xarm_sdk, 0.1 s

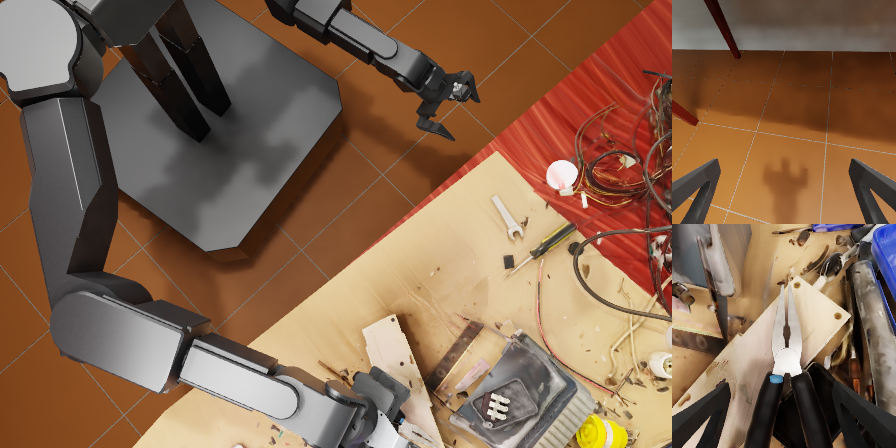R 786 -322 44, 53 22 -82, 14 -98 -17, 77. L 603 270 -223, 84 10 -53, 3 -99 -13, 99. Base. Camera 646 -271 886, -12 16 -98, 81 58 0
right.set_servo_cartesian([785.6, -322.5, 44.3, -168.6, -33.1, 2.1])
right.set_gripper_position(658)
left.set_servo_cartesian([603.1, 270.1, -223.3, -166.2, -56.6, -9.6])
left.set_gripper_position(844)
base.move(0.0, 0.0, 0.0)

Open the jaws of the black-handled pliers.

right.set_servo_cartesian([785.1, -322.3, 42.1, -168.6, -33.0, 2.1])
right.set_gripper_position(663)
left.set_servo_cartesian([603.1, 270.1, -223.2, -166.2, -56.6, -9.6])
left.set_gripper_position(843)
base.move(-0.2, 0.1, 0.0)
